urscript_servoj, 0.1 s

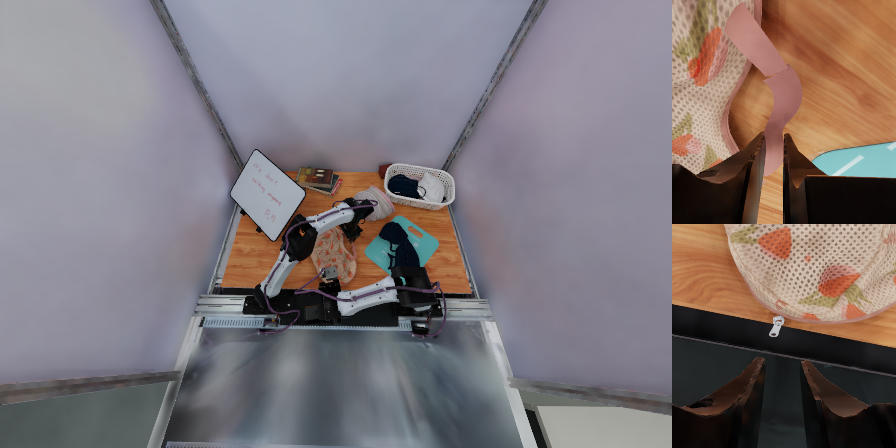R joints 99 109 72 -52 45 88, 45 46 64, 70 12 -70, 18 -98 1, 27. L joints -49 134 115 -70 -10 -81, 294 -41 48, 14 10 -98, 54 -84 -1, 9. Camera -172 14 967, 51 2 -86, 2 -100 -1
servoj([1.7288, 1.8984, 1.2496, -0.9097, 0.7924, 1.5380]) # right
rq_move(175) # right
servoj([-0.8561, 2.3394, 2.0045, -1.2170, -0.1816, -1.4176]) # left
rq_move(227) # left

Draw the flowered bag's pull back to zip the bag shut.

servoj([1.7369, 1.8996, 1.2486, -0.9146, 0.8621, 1.5482]) # right
rq_move(177) # right
servoj([-0.8561, 2.3394, 2.0045, -1.2180, -0.1815, -1.4178]) # left
rq_move(255) # left
